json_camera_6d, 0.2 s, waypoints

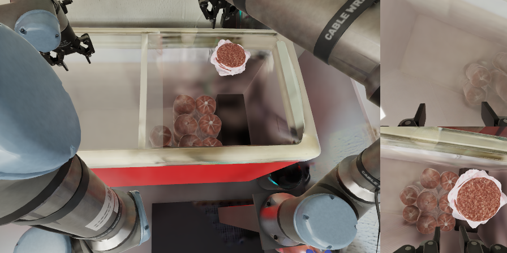R 87 -325 695, -4 35 94, 98 -16 10, 26. L -370 -206 730, -8 36 93, 90 -38 23, 70. Camera 722, 7 -35 -93
{"right": {"position": [0.087, -0.325, 0.695], "rotation": [-0.181, -0.923, 0.339, 0.983, -0.157, 0.099], "gripper": 0.026}, "left": {"position": [-0.370, -0.206, 0.730], "rotation": [-0.435, -0.851, 0.295, 0.896, -0.379, 0.231], "gripper": 0.070}}

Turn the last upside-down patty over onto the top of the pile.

{"done": true}
